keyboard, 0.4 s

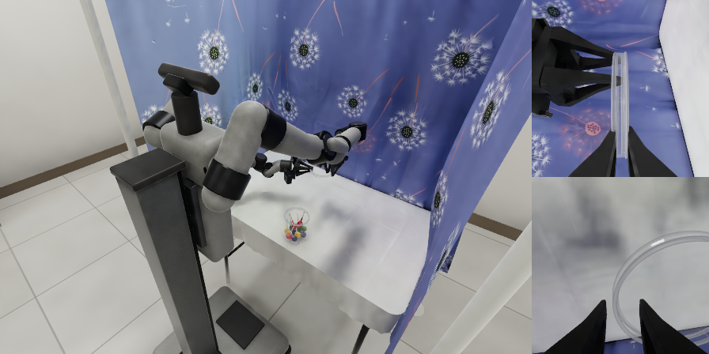R 277 632 958, -3 100 0, -62 -1 78, 26. L 198 641 1000, 98 1 -19, -1 100 0, 8. Camera 814, 0 56 83, 100 0 0

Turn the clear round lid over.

R> a6 r19 s8 e3 L> a1 r2 s4 k13 q1 j3 x8
